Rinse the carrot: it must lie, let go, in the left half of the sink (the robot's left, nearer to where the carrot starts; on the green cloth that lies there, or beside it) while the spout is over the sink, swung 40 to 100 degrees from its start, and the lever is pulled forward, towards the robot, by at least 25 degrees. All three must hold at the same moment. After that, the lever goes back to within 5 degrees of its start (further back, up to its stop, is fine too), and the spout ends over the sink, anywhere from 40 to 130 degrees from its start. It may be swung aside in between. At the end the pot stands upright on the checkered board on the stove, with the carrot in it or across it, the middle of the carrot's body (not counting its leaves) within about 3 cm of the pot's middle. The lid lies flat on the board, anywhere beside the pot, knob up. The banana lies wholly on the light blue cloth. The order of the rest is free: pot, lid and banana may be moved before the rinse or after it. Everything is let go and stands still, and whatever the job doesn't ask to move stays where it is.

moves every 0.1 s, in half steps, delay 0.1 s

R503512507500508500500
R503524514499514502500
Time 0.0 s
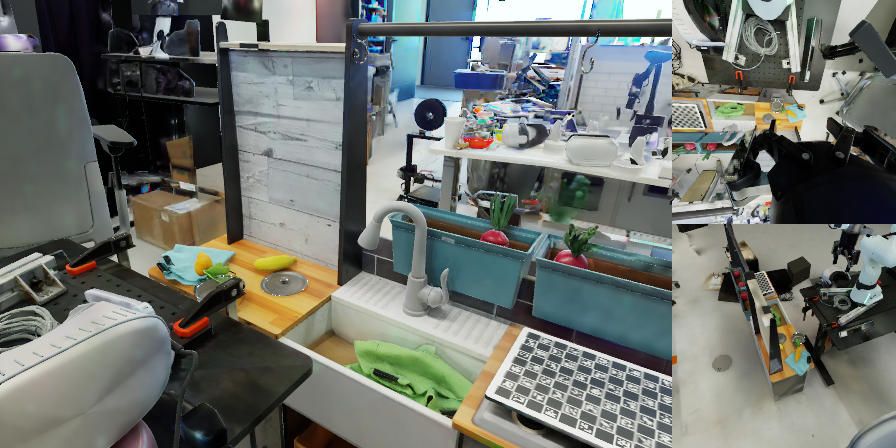C524 R414495406497599515412490546085e363429289

R508548527499528502500
R509566540499540502500
R512580550499548502500
R515588552498554503500
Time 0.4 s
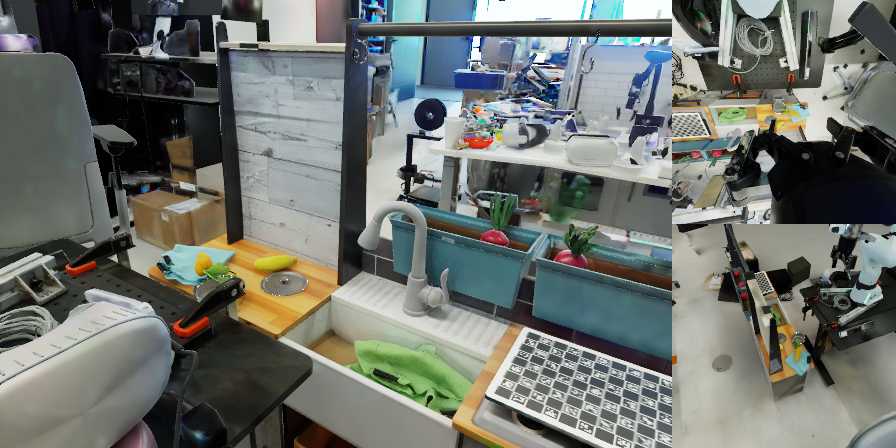C524 R415502409498599514420490559085e363426293

R513566541499540502500
R513566541498542503495
R513568545501546503495
R511552537501536503500
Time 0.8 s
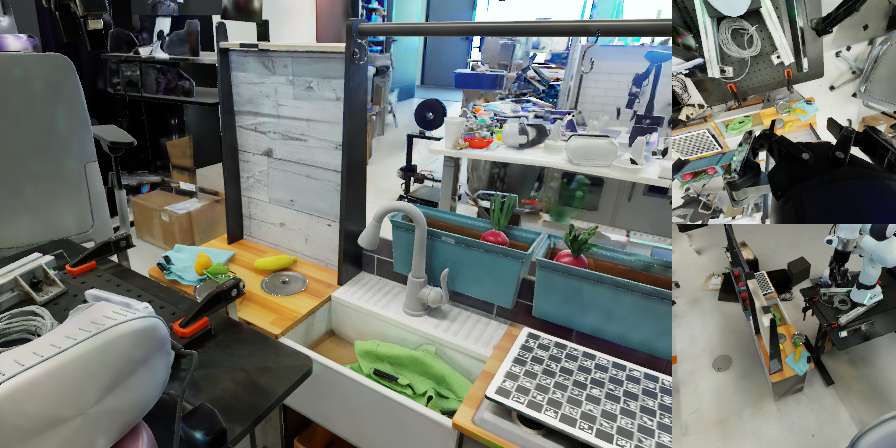C524 R416511414499599513432490573082e364422301

R512562540501540503500
R514568543501544503500
R511554537501536503500
R510564538499540502500
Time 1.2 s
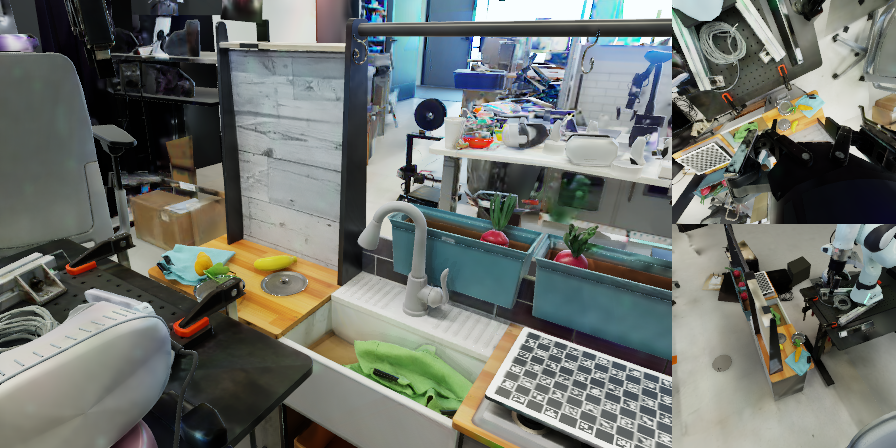C524 R417521420501599512449490586080e366418311

R511570544499546502500
R510554538501536503500
R511562541499540504500
R513566548499544504500
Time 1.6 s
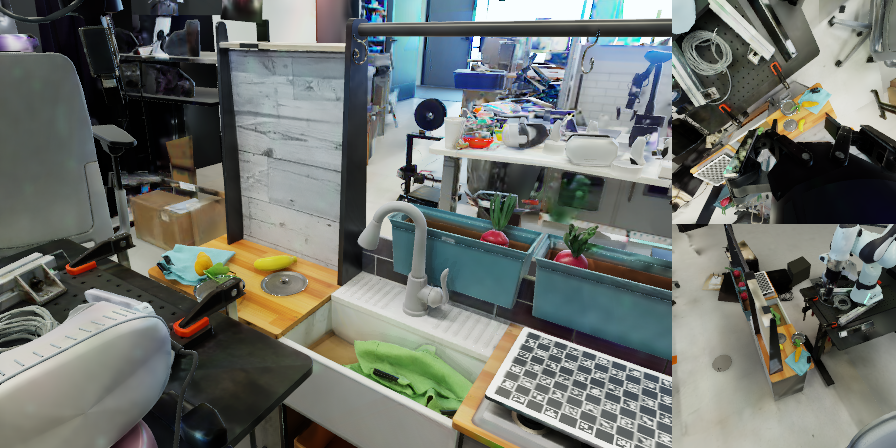C524 R419530424503599511466491594080e369415321

R511550541501536503500
R510560548499540504495
R513566552499544504495
R513552545501536503500
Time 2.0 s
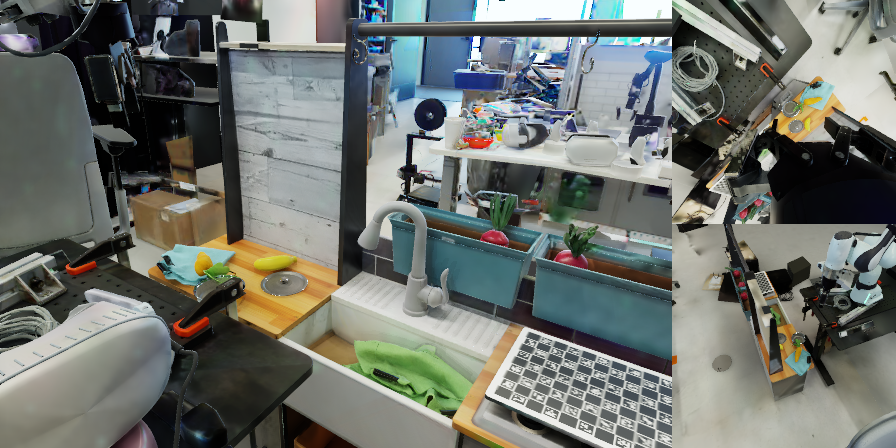C524 R420539429503599510486491599074e375414331

R515560549499538502500
R517568553498542503500
R513552545499534502500
R512562550499538504500
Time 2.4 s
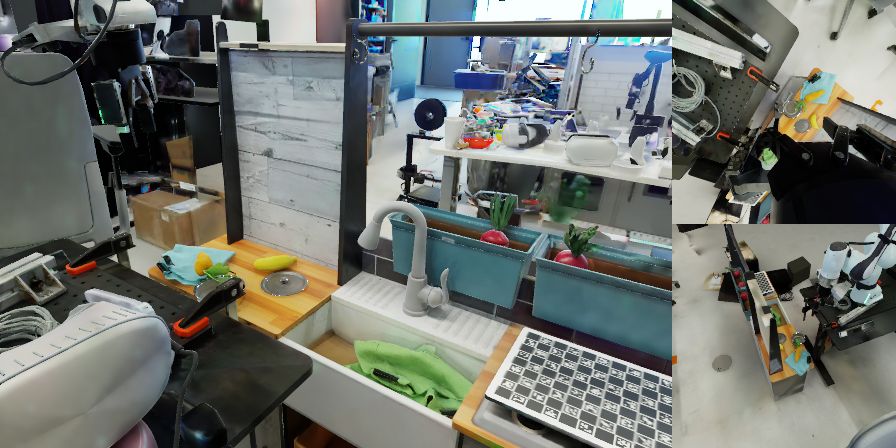C524 R421548434504600508504492600075e383414341

R513568555499542504500
R512554547501534503500
R511564551499538504500
R510570556501544506500
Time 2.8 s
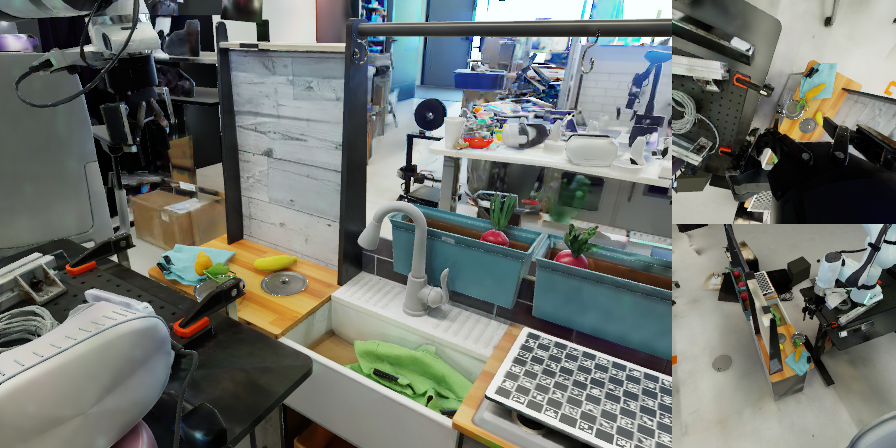C524 R422556438504600506522493597075e393415350

R509556547502534504500
R511564551501538506495
R514572553501544506495
R512556547501536503500
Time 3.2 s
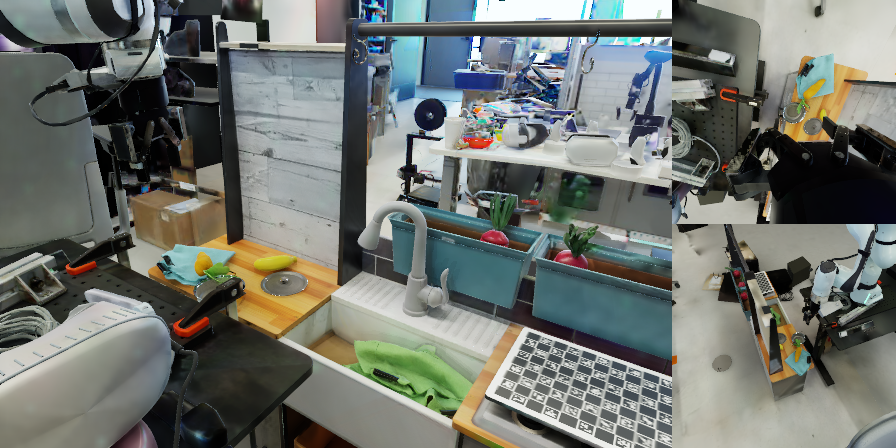C524 R424565443504600504541494591069e404420358

R508566552501538503500
R509572554501542503500
R507556546502534501500
R509566550499536502500
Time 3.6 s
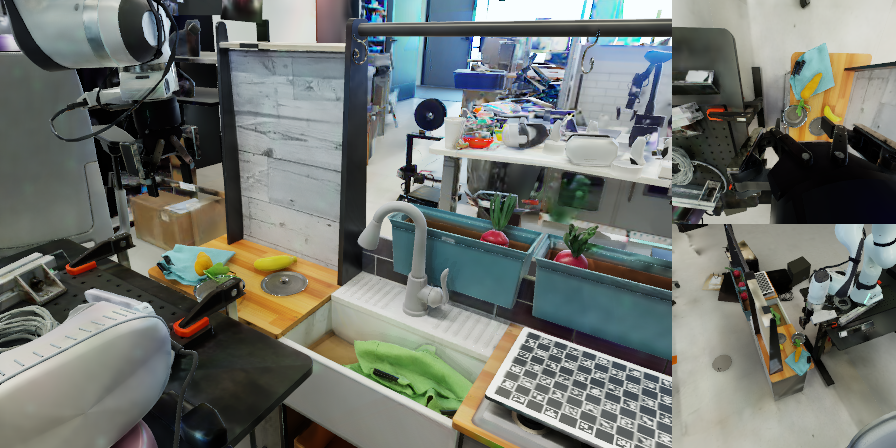C524 R425573448503600503555496583069e411425366

R512572554499542502500
R512558547500534500500
R512566550500538500500
R514574553500542500500
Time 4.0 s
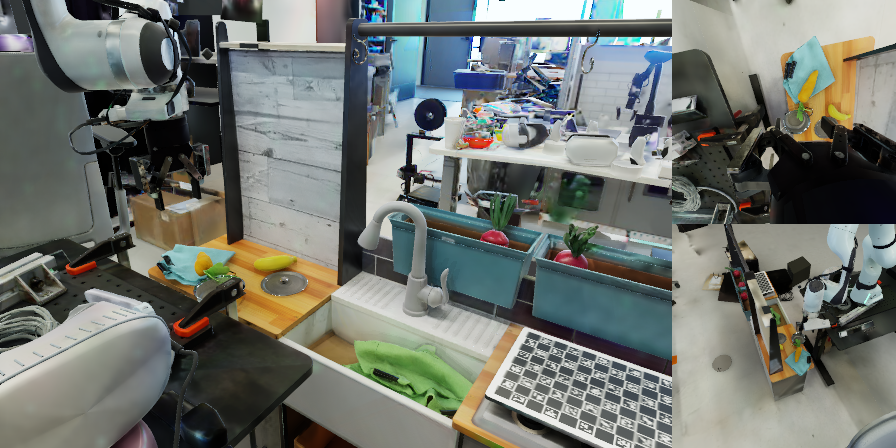C524 R425582453501600501570498572069e415431374

R513558545501534498500
R512566550500536500495
R513572552500542500495
R515574556500550500495
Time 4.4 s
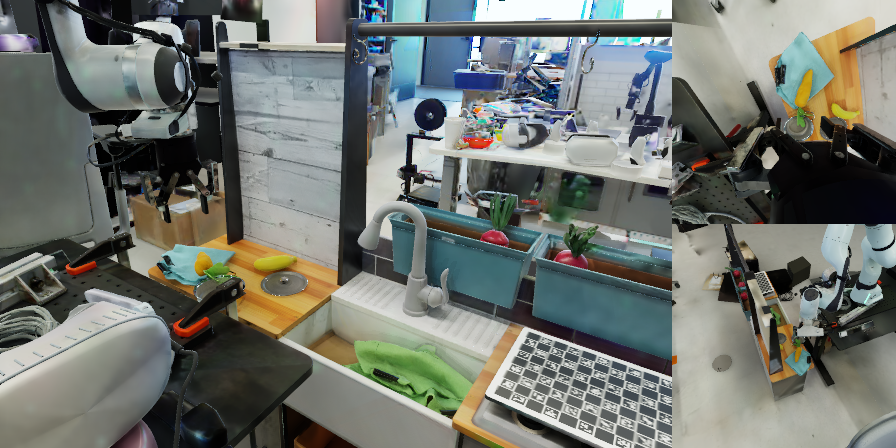C524 R427590458501600500582499558066e417438382

R513578555500554500500
R509576550502542501500e471566570
R508568542502528501500e465558561
R505558535503516499500
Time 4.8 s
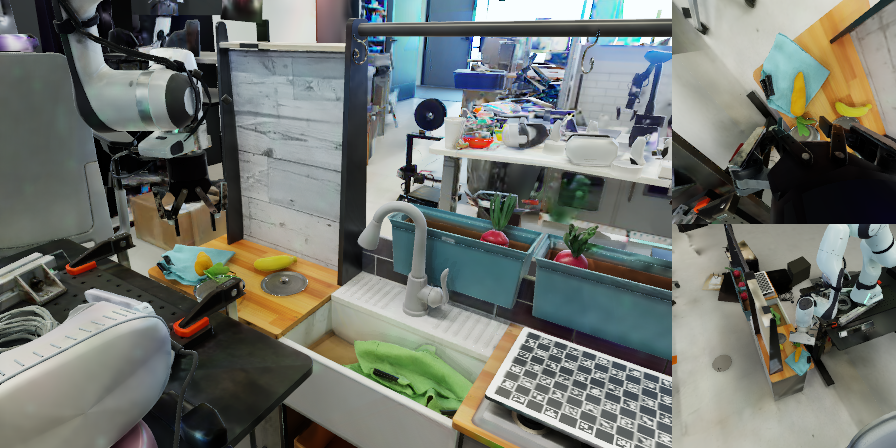C524 R428602463499600498594501535063e417448391

R504544529501506498500
R507532525
R510526517e475524526
R510522514e471520524
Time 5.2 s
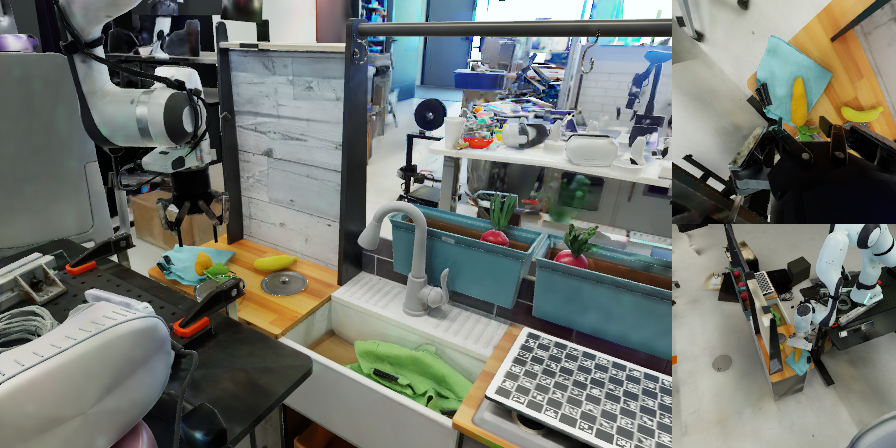C524 R428608465499600498595501532063e414453396

R507522512
R501520513
R502520511
R505518511
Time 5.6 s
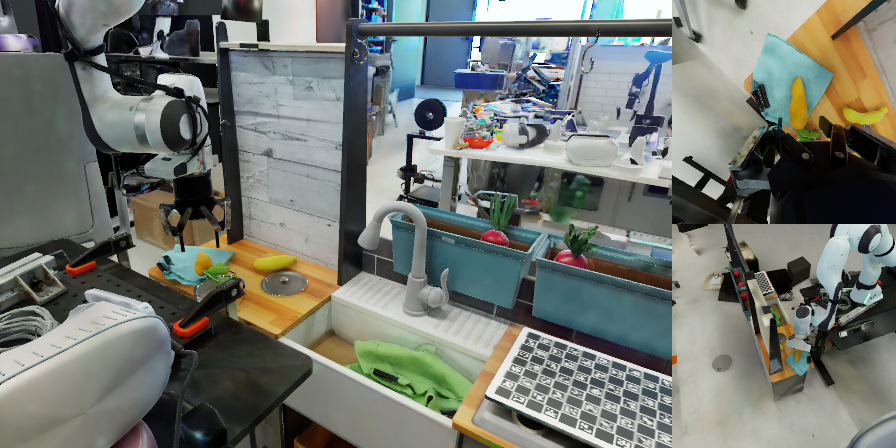C524 R428611466499600498595501531063e411455398

R508512510e481512514
R508506510e480508511
R505502511
R502500511
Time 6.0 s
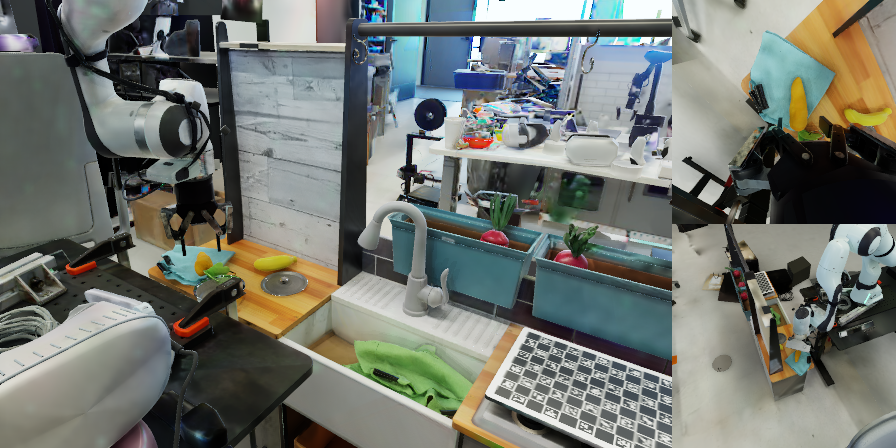C524 R429613466499600498595501531063e411456399

R503500509
R503500507
R502500504
hold
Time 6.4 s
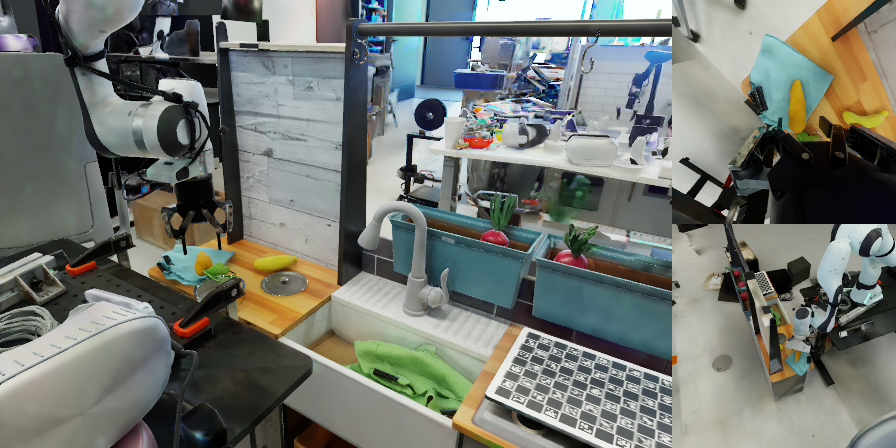C524 R429613467500600499595500533063e409457400

hold
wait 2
R499516502
R498530503500502500500
R497544505
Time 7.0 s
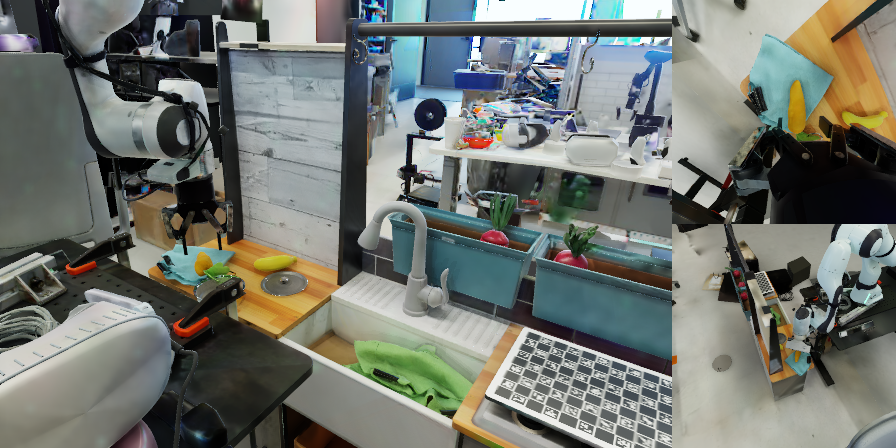C524 R429614467500600499594500533063e409458401

R497550505
R497548505
R498544506e489538519
R501528506e487526515
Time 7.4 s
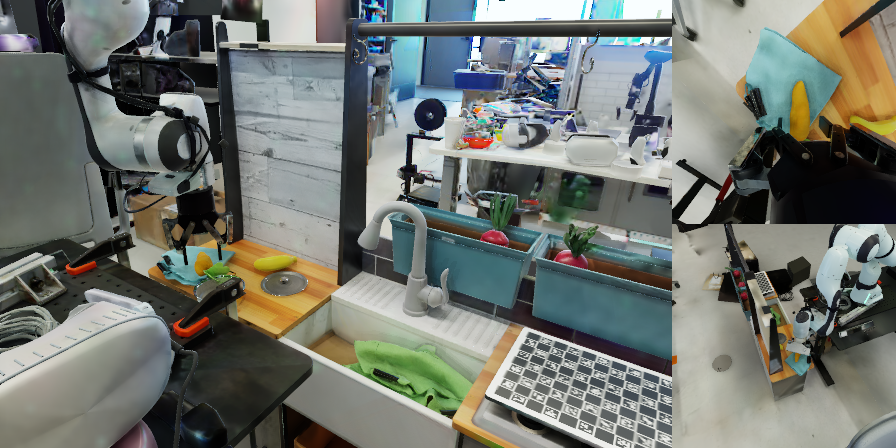C524 R428620467500600499595500533063e409462403

R500514507
R498504506
R499500504
R500498500500502500460
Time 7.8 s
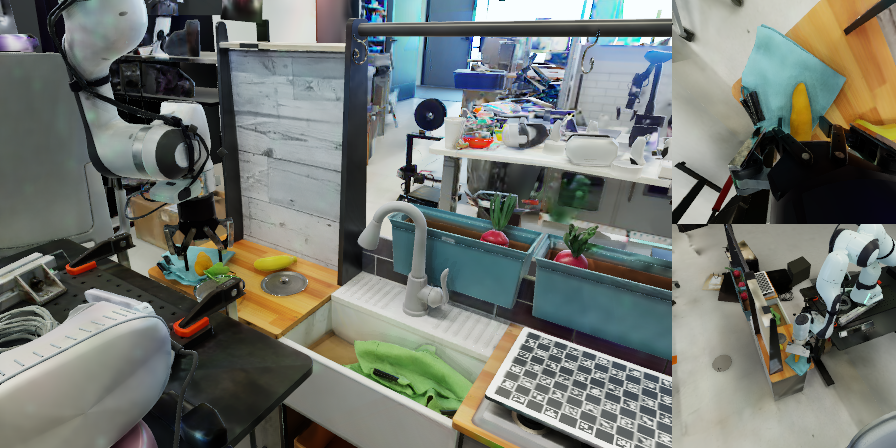C524 R428623468500600499595500532063e408465404

R501498498500502500460
R499500497500502500460
R498500499500500500460
R498496499500500500460
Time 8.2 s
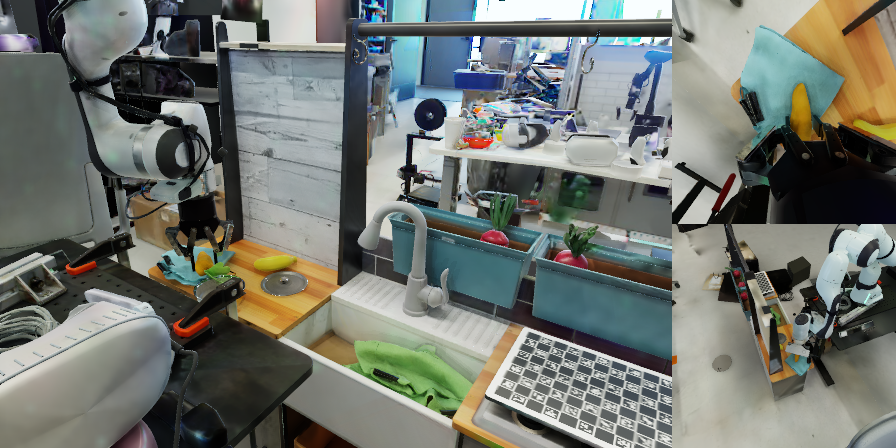C524 R429623468500600499595500532035e408465404

R498492499500500500470
R498474499500500500473
R498458499500500500473
R498430499500500500473
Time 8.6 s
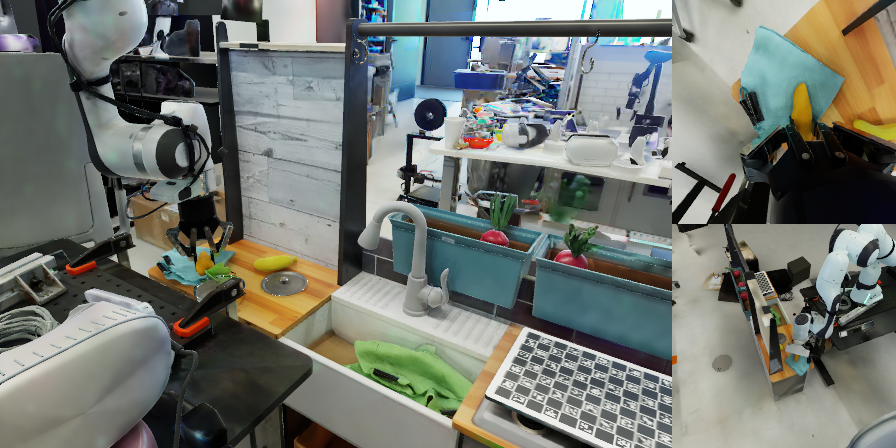C524 R429622468501600500595500532027e407464404

R496406495
R495404487
R491408477
R490432472493500503490
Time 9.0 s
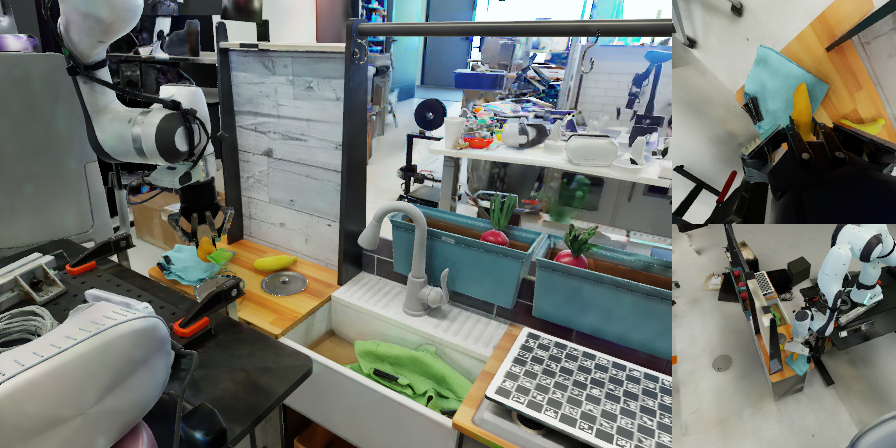C524 R430614472501600502595498532027e407460402

R490456469493500503490e483456479
R493474468493500503490e486468485
R492482470493500503490
R491484474493500503490
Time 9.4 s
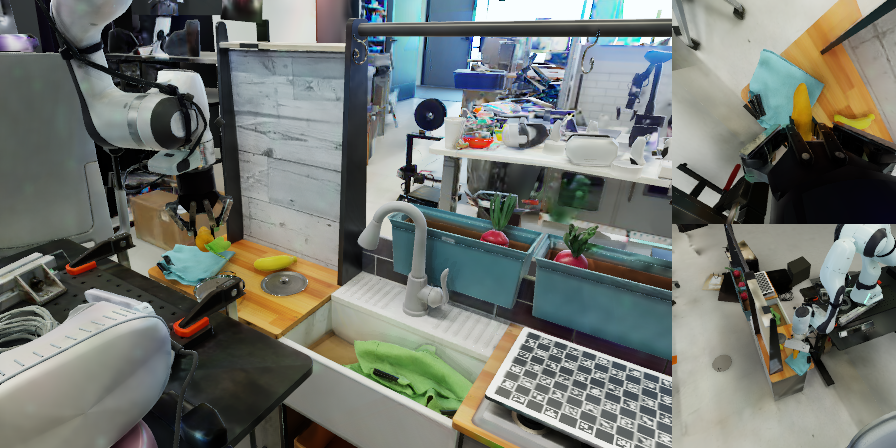C524 R429609471501600502595498531027e405455400

R491482477494500501490
R495482482
R497484486
R498490492
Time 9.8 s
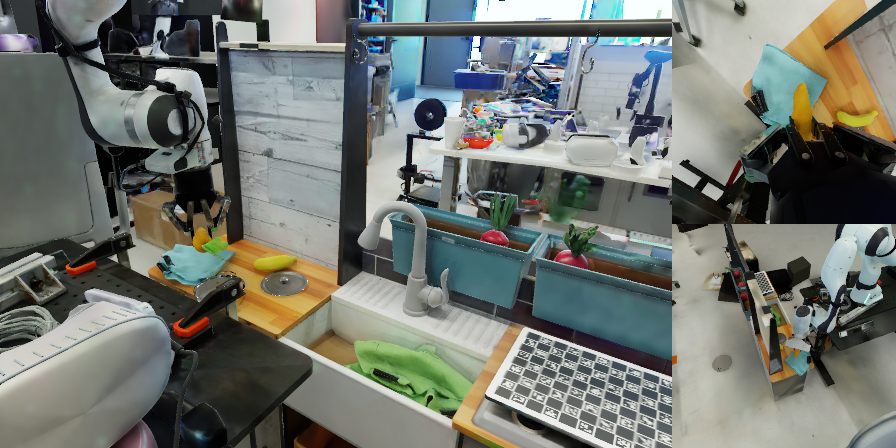C524 R429607468501600500595499531027e404453399

R498496496
hold
R501504503
R501506503
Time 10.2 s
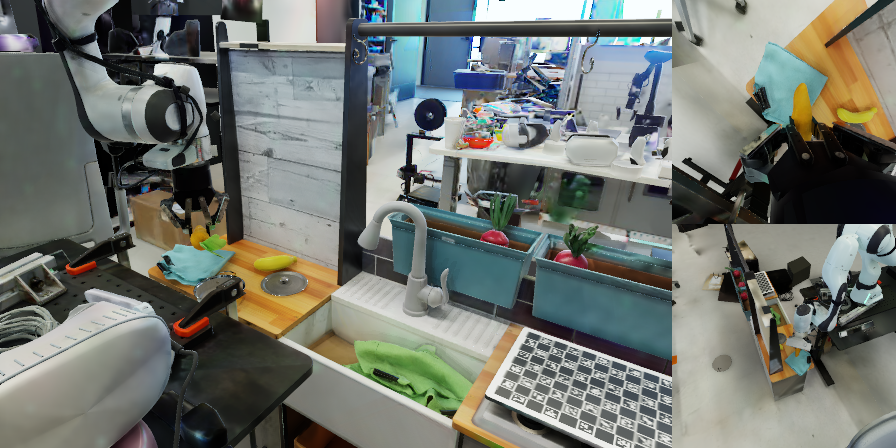C524 R428606467500600499595500531027e404452399

R502504504
R502504504
R502504504
R502504504
R502504504
R502504504
R518502491500496500490
R537498477498492499490
R559494460497488498490
R572490445497484498490
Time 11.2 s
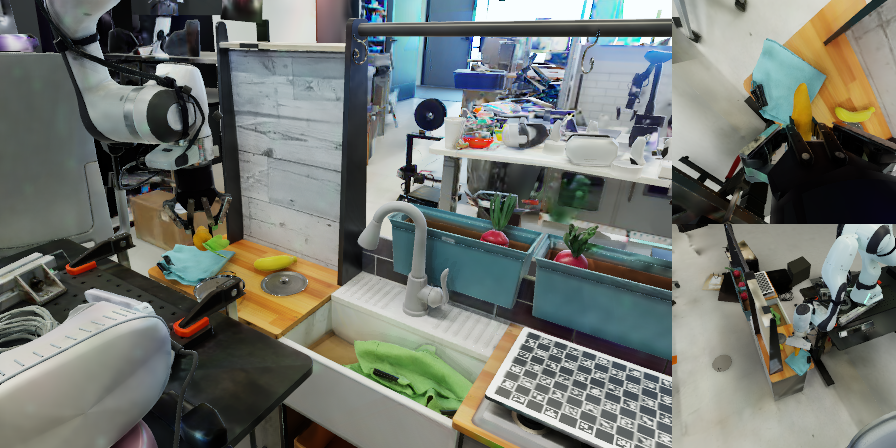C524 R431606466501600499594499534027e405452398

R576486438497484498490
R578478432497482498490
R575472433498480496490
R575470433498480496490
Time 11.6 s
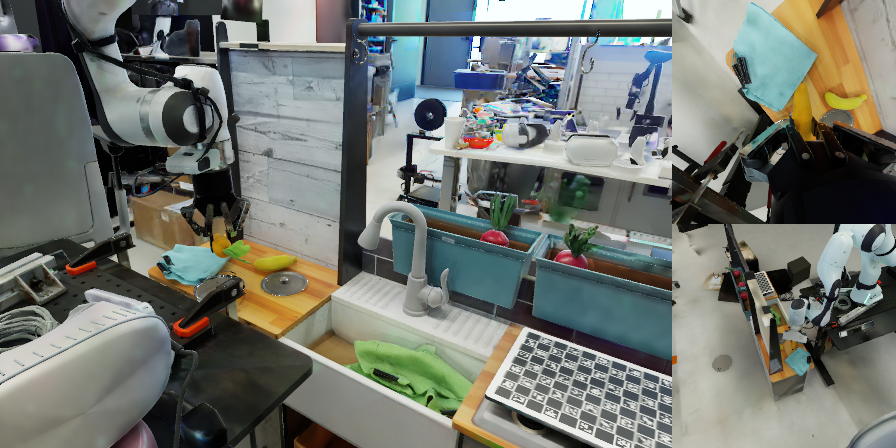C524 R443606458502600496592499540027e409451396

R556472446499482497490
R555474448499482497490
R557474445499482497490
R565474440501480496490
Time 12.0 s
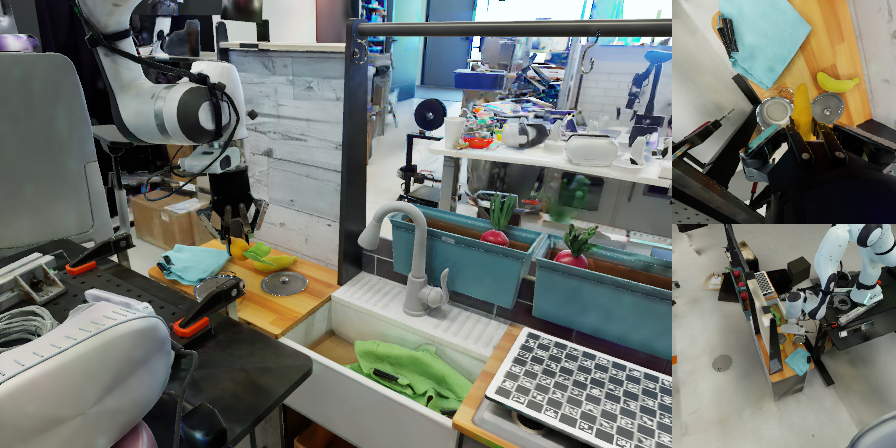C524 R454604449504600494588499548027e414448392

R555476448501484496490
R558476447501484496490
R561476447501482496490
R568474443501480496490
